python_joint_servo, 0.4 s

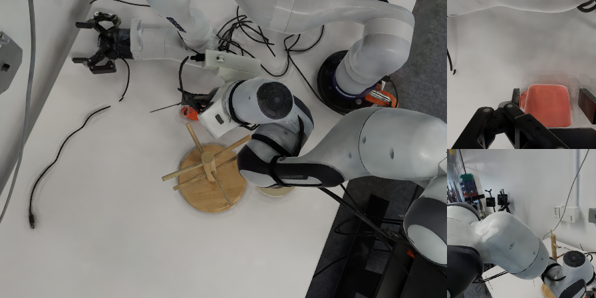R joints -36 59 18 -92 -19 174 -121, 745 -239 34, 48 -1 -88, -83 -34 -45, 70. Camera 573 24 1252, 6 -15 -99, -92 -40 0
arm.servo_j([-0.628, 1.027, 0.310, -1.602, -0.329, 3.044, -2.114])
arm.gripper.move(0.070)

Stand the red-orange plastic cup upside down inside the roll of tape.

arm.servo_j([-0.612, 1.026, 0.296, -1.597, -0.327, 3.044, -2.105])
